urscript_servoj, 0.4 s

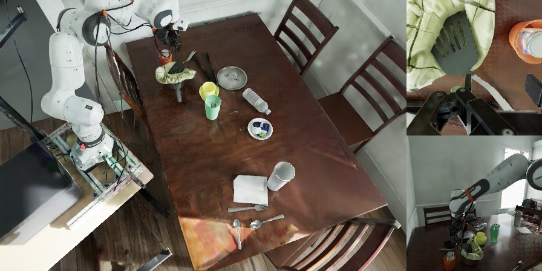R joints 29 30 -20 -98 14 127 18, 655 130 179, -1 0 -100, 24 97 0, 68. Camera -47 -800 1296, 33 32 -89, 71 -71 1
servoj([0.4997, 0.5323, -0.3535, -1.7097, 0.2357, 2.2085, 0.3104])
rq_move(61)

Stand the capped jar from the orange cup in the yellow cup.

servoj([0.5491, 0.5692, -0.3259, -1.6720, 0.2135, 2.2118, 0.3788])
